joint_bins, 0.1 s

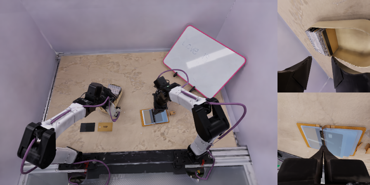R joints 26 99 61 -40 -13 28, 255 -122 40, 7 29 -96, -2 -96 -29, 0. L joints -25 84 46 -13 8 106, 356 153 94, 50 -39 -77, -54 55 -63, 50. Camera -86 -27 938, 47 0 -88, -4 -100 -2

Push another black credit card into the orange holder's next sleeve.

128 129 128 129 128 128 0 128 128 128 128 128 128 144
